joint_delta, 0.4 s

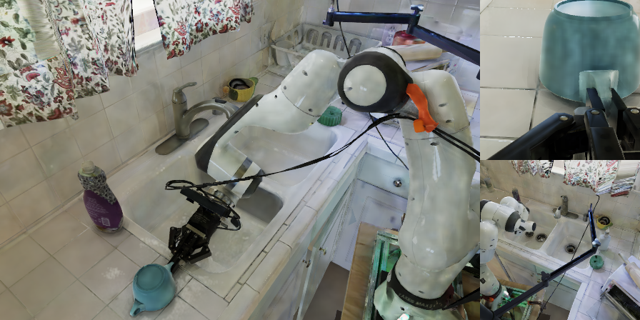R joints -32 32 30 -125 79 121 28, 557 194 19, 18 94 -28, 98 -18 4, 9. Camera 214 564 761, 30 -70 -64, -92 -39 0

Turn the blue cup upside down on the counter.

R504528502518499488515531
